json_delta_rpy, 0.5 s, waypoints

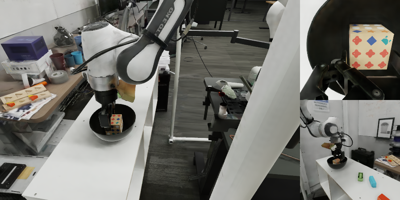R 628 222 48, 3 1 -100, -14 99 0, 74. Camera 417 652 497, 11 -79 -60, -99 -14 0

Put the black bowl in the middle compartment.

{"arm": {"position": {"x": -3.3, "y": -64.6, "z": 52.5}, "rotation": {"roll": 8.0, "pitch": 2.5, "yaw": 0.3}}}
